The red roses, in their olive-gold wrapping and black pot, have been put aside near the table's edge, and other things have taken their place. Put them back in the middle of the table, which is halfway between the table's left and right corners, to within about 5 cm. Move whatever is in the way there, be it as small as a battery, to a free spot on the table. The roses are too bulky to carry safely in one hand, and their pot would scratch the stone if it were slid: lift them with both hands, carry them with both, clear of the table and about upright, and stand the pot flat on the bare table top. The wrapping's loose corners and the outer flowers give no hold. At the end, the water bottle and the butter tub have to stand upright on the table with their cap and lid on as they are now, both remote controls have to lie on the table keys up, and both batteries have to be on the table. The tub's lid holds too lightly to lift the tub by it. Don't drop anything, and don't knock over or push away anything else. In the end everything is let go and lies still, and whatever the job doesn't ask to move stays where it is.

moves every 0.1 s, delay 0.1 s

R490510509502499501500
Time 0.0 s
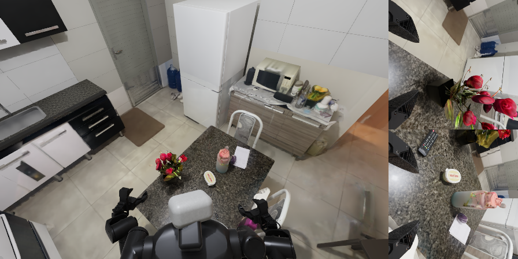C548 R572777346474561575595502531093e571733216 L399772366514556582598503481092e418766248

R480520518504499501500
R468531526505498503500e519509515
R461537532507497504500e523514522
R457543531506496505500
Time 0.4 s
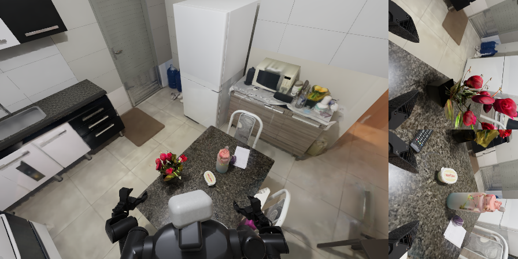C548 R565786356473554580595499532093e574737220 L399772366514556582598503481092e418766248

R457542531506497505500
R458539534507497504500
R459539534507497503500e502531537
R460539534507498503500e501530541
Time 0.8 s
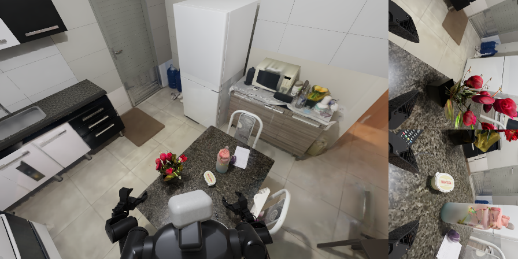C548 R550802370468544584594500535093e575749232 L399772366514556582598503481092e418766248

R459541533506497503500
R461539532506497503500
R464535532506498503500
R474526524504499502500e493517536
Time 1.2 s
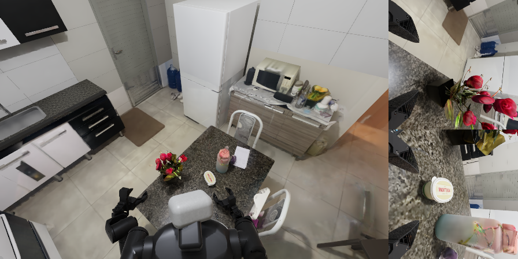C548 R535818383464535587592500538093e573760248 L399772366514556582598503481092e418766248

R482517517503499502500e502509528
R491508508
R496504502
hold
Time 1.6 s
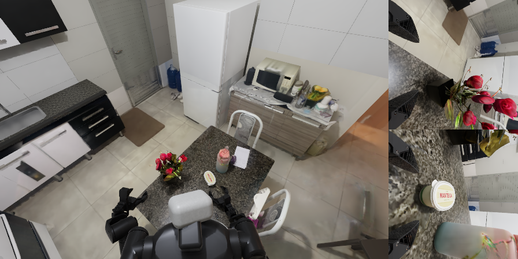C548 R529824389462531587592500539093e571765258 L399772366514556582598503481092e418766248

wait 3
R494504513502500501500
R488509527505500502500
R483509533504500502500
R484508532502500501500e492507539
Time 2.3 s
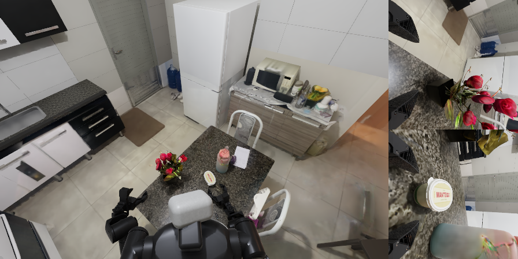C548 R527827396462526589592500539093e568767265 L399772366514556582598503481092e418766248

R485502530e498504535
R486501527
R488499521
R490500516
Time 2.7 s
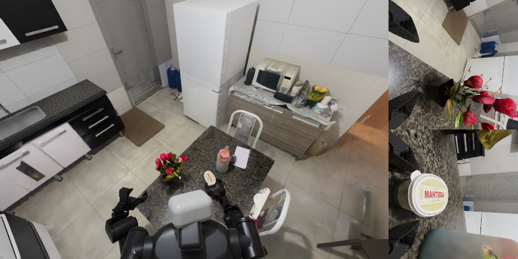C548 R522828408462525589592500539093e566769277 L399772366514556582598503481092e418766248

R494501508e502499512
R497501502e505499507
hold
hold
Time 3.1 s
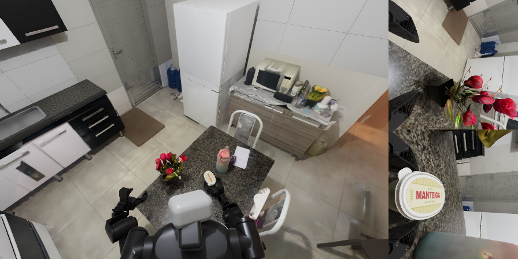C548 R520828411462525589592500539093e565769281 L399772366514556582598503481092e418766248

hold
hold
R500500500500500500465
R500500500500500500465
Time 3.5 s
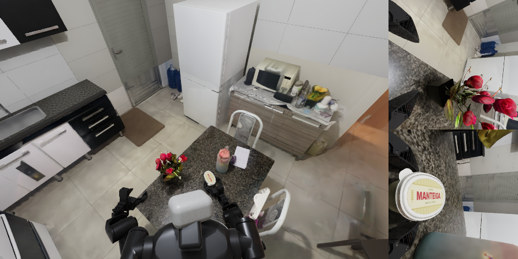C548 R520828411462525589592500539090e565769281 L399772366514556582598503481092e418766248

R500500500500500500471
R500500500500500500487
R500500500500500500491
R500500500500500500492
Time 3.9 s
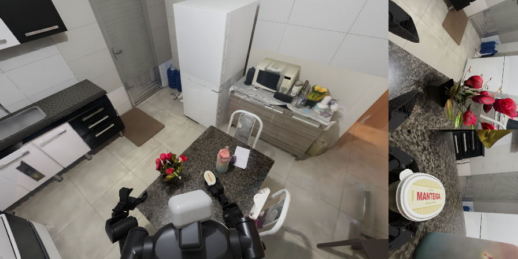C548 R520828411462525589592500539067e566769281 L399772366514556582598503481092e418766248

R500500500500500500492
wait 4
R502487499
R503473498500501500490
R521473488502508501490
R536482477502515501490
R546499469499518500490e512493461
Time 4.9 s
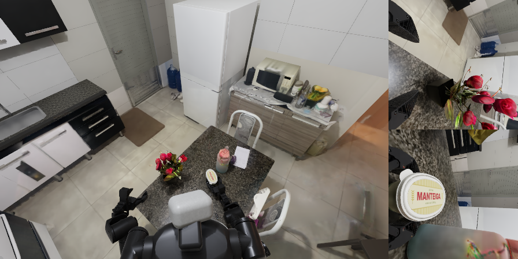C548 R526820408470524592595500531067e569768274 L399772366514556582598503481092e418766248

R547500470499518500490e510492466
R549499476500518500490
R552498480501518501490
R548503485501517501490
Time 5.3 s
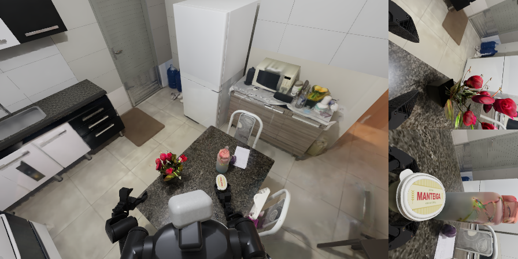C548 R546820397495525597600500505067e571765261 L399772366514556582598503481092e418766248

R543510488500515500490
R523516493500508500490e502501504
R507518498e504502512
R498515501
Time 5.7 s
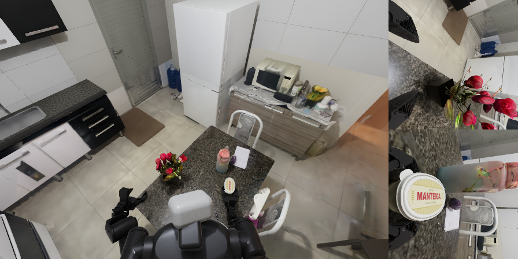C548 R560825392512524596599500488067e570765258 L399772366514556582598503481092e418766248

R498509502
R498503502
R498501501e503500503
R498501500e504499502
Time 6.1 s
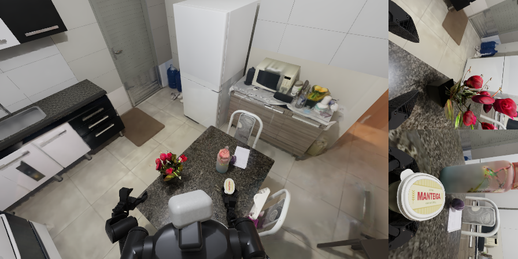C548 R560828392512524596599500488067e570766261 L399772366514556582598503481092e418766248

hold
hold
hold
hold
R499501499499500500527
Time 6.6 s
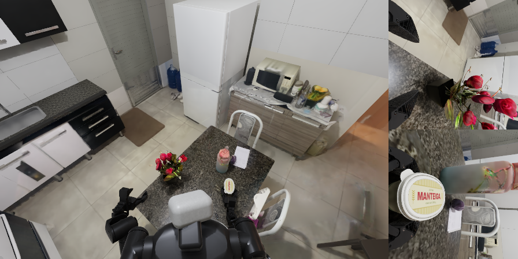C548 R560828393512524596599500488067e571766261 L399772366514556582598503481092e418766248

R499501499499500500527
R500499500500500500521
R501499499500500500509
hold
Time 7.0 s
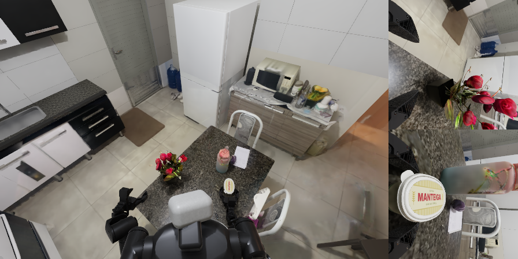C548 R559828393511524596599500488092e571766261 L399772366514556582598503481092e418766248

hold
hold
hold
R499499485
R498499470
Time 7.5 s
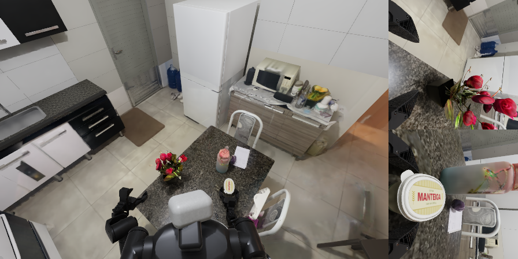C548 R559828392511524596599500488093e571765261 L399772366514556582598503481092e418766248

R496498459
R495494457
R493476468497497500500
R491460480495494501500e536471473
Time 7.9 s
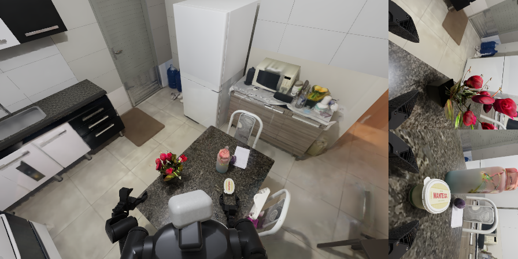C548 R557825377511526596599500489093e574760250 L399772366514556582598503481092e419766248

R477453498496488502500 L509511506501498500500
R462462507495482501500 L518522512502497500500e523500489
R450475516497478502500 L532536516503496498500e533499484
R445487522499477502500 L535543518503494498500
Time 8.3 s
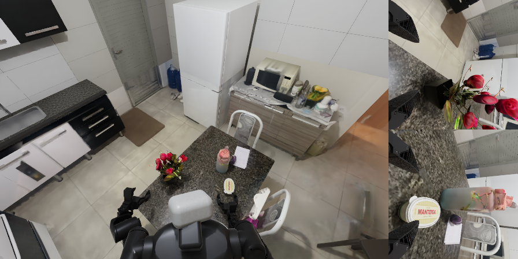C548 R546811376491534594600502509093e588752247 L403777370510553584599505485092e424767246

R443494525498476502500 L542548518503495496500
R442493526498476502500 L542547520504495497500
R443492527499476501500e494516543 L540550518503495497500
R443492526499476502500e488517546 L541550518502495497500
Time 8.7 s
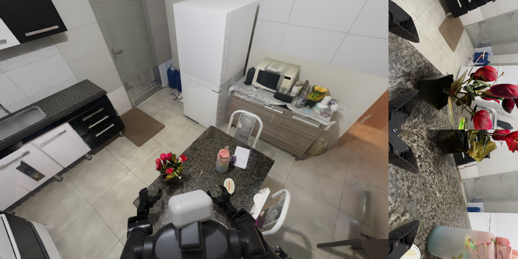C548 R522810385458537583590506543093e592755262 L417794378503546589600504495092e435765240

R444492528498478502500 L541549519502495498500e500503507
R443492528498477502500 L542547521503495498500e499506514
R441490528499476503500 L539544520503496499500
R443493528498477502500 L537541518503496499500
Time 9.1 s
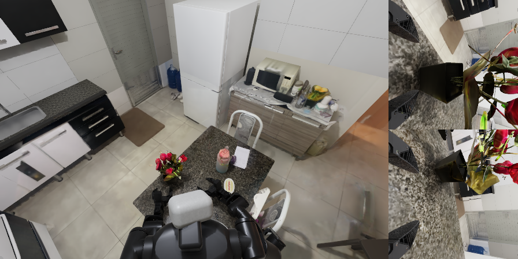C548 R498808394430538561569512572093e587760283 L432812386495542591600502505092e436766243

R446494526498478501500 L527530514502497499500e496507520
R449492525499479501500 L520521509501499499500e491505516
R463494520500486501500e465496543 L508508505
R475495515500491501500e473496528 L504504502
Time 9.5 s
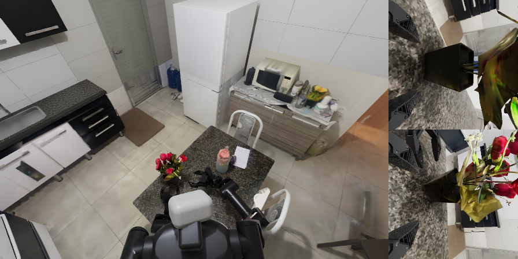C548 R477807403414538535543516589093e575760307 L441822391492539592600500509092e436769250

R488499507499496500500 Le488501502
R496497506 Le488501502
R498499501
R498499500
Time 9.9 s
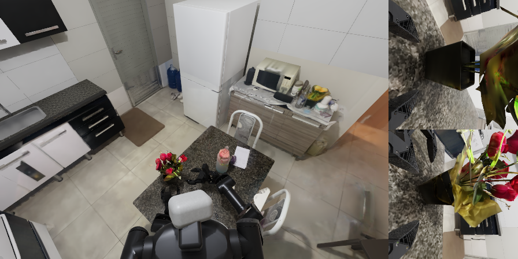C548 R473806406413538530538517591093e570759313 L442823391492539592600500509092e433769251

R498499500
R498499500
R498498500
R499499501
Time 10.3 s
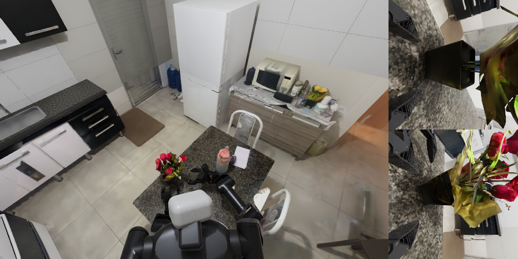C548 R473806406412538530538517591093e570759313 L442823391492539592600500509092e433769251

hold
hold
hold
hold
R490504502500500500460 L498507512
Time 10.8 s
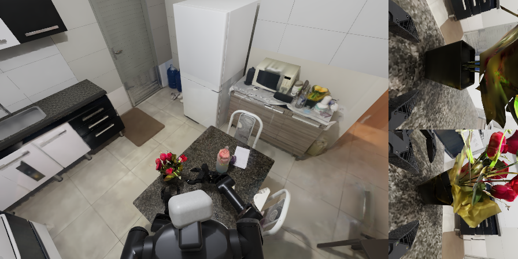C548 R473806406412538530538516591093e569759313 L442823391492539592600500509092e433769251

R479507504500501500460 L496514524500502500500
R473508504500501501460 L495512529e484505532
R474509504500501501460 L494508528e481503531
R478509504500501500460 L497503526
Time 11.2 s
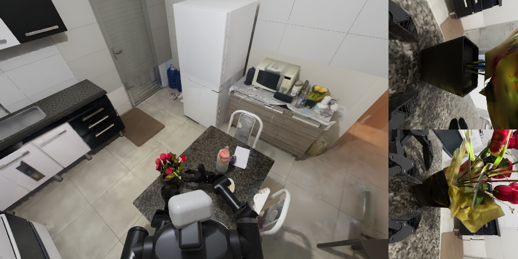C548 R466808408412537531539516591055e564759315 L441827398493539592600499508092e431771259

R480506504500501500460 L499501523
R484505504500501500469 L499500521e488500523
R486504503500500500484e492494510 L499501521e485498525
R489504503e495494511 L499500519
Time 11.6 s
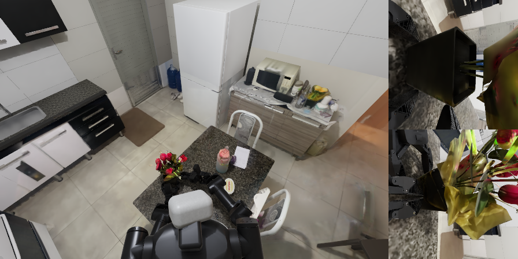C548 R458811409413537532540516590002e556759318 L440828408493539592600499508092e427771269

R492504503 L500500516
R496503501 L500500509
L502500503e493499505
Le493499502
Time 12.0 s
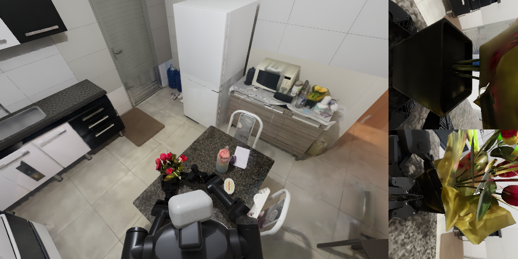C548 R454812410413537532540516590000e554758321 L439828414493539592600500508092e425771276

hold
hold
hold
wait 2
L500500499500500500460
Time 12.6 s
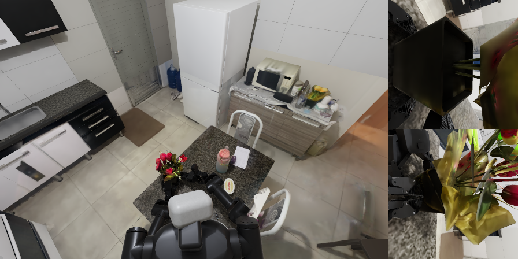C548 R454812410413537532540516590000e554758321 L440828414493539592600500507092e424770277

L500500498500500500460
R498500500 L501500498500500500460
R496500500 L500501497500500500460e486497502
R494499499e501496506 L502501497500500500460e485497503
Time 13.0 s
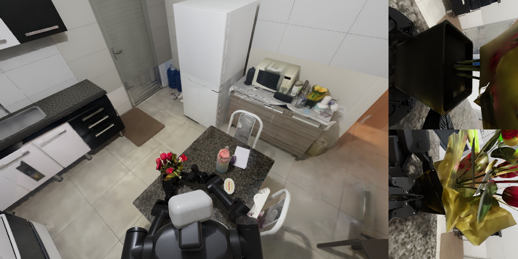C548 R454813410413537532540516590000e554757321 L440828414493538592600500508081e423770277

R493499499e501495507 L504501499499501501460
R496500499 L504501500
R497499498 L504501500
R497499498 L504501499
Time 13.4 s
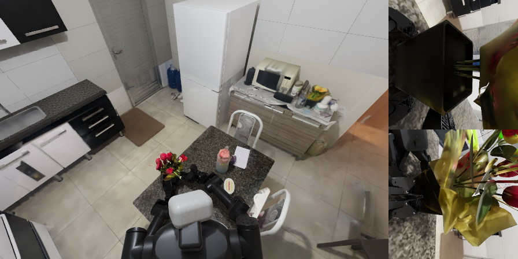C548 R452813411413537532540516590000e554756322 L440828414493539592600500508080e420770278

R497499498 L503501499
R498499498 L503501499
R497499498 L503501499
R498499498 L503501499
R498499498 L503501500
R498499498 L502501500
R498488498 L502489499
R498476498 L502477499
R503466497501503501500 L508467500502504500490
R508464496501506501500 L513464501502507499490
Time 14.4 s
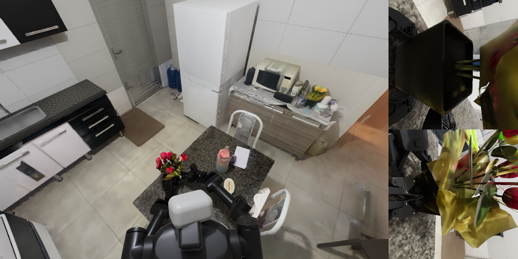C548 R453808410414539533542517589000e558757321 L440824412493541591600501507080e418769276

R518476490501510502500 L524477497501512499490
R525485487502514502500 L531486495502515499490
R529495483500516501500 L536495491501517500490
R529496483500516501500 L536496491501517500490
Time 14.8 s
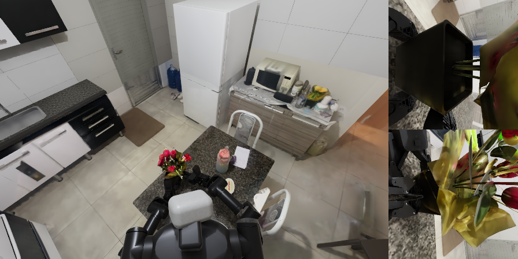C548 R461801406421539548556516581000e568760311 L450817411509540591599500490080e412768275

R529496484501516501500 L537496492501518500490
R529496485501516502500 L538495493501518499490
R530495486500516502500 L539495494501517499490
R531496487500516501500 L540495495501517500490
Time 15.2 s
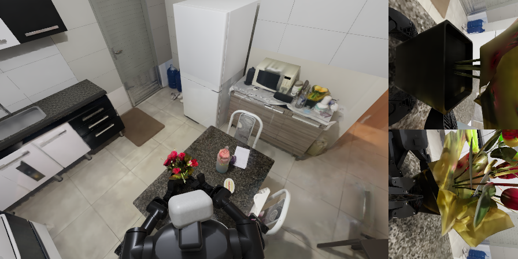C548 R472801400433538563572515567000e575764297 L462817407529540587595500469080e407766276

R532496489500516501500 L541495496502518500490
R533496490501516501500 L543495497501518499490
R535496493501516501500 L546495499501518499490
R537496495501517501500 L548495501501517499490
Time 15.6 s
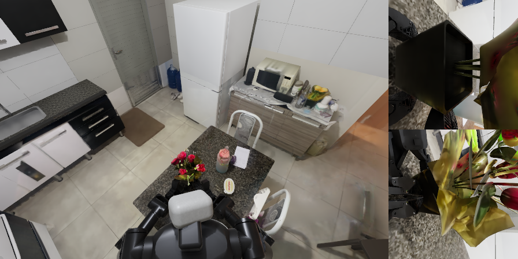C548 R486801396450538578586516548000e578765283 L477817404549540577584500446080e406765282

R540496498501517501500 L551495503501517499490e520502524
R542496501501516501500 L553495505502517499490e524501527
R543496504501515501500e495500474 L555494507501516498490
R543495505501515501500e492501476 L555494508501516499490
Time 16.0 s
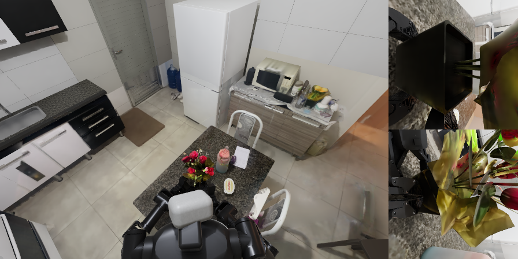C548 R504802394472538588596516523000e578764271 L498818404568540561567500426080e414765293

R539502505501514501500 L549501507501514499490
R532509505501512500500 L542508506501512499490
R517518503500506500500 L524517502500507499490
R506521502 L511519501
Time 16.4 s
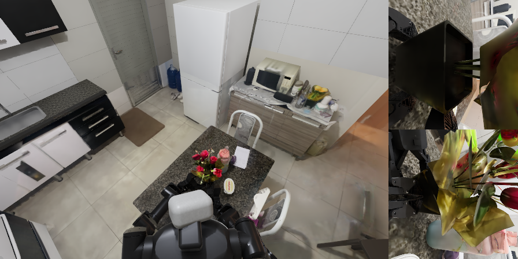C548 R519805395488538592599516506000e575765265 L515821407578540548553500415080e424762305

R501518501 L505516499
R500511501 L505510500
R500505503 L505504501
R500505503 L504503501e502495508
